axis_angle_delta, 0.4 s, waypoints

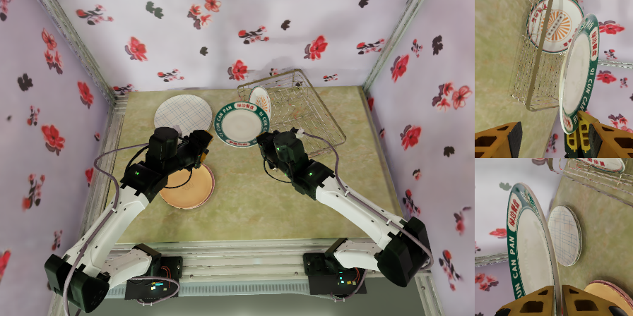R 343 -65 254, 79 42 -44, -34 -29 -89, 4. L 310 97 283, 64 -58 -49, 33 -37 87, 49. Camera -109 6 982, 47 0 -88, -2 -100 -2

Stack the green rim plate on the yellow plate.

right gripper: 0.0
left position: 4.5 -4.4 -3.1; rotation: -0.20 0.04 -0.98 5.3; gripper: 5.0
